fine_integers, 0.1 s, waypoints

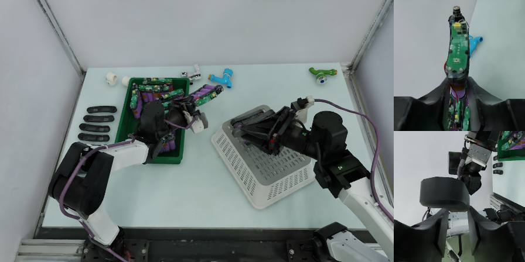R 231 -81 323, 57 81 -16, -10 -13 -99, 26. L 433 71 186, 68 -72 -14, -48 -30 -83, 21. Camera -177 4 963, 54 6 -84, 2 -100 -6
23068,-8060,32269,-16679,5320,-4439,2554,43291,7137,18605,-14250,17871,-19809,2137

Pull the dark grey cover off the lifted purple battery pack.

25001,-4028,28269,-16067,-60,-7112,0,44140,16152,19605,-20348,12603,-21003,0
